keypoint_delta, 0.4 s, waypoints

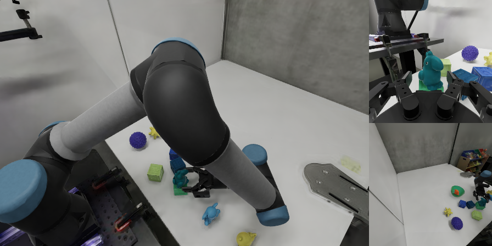R -25 646 369, -98 17 9, 10 2 100, 72. Camera 728, -3 68 73, 100 5 0

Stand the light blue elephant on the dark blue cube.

R558456482519551497508543482
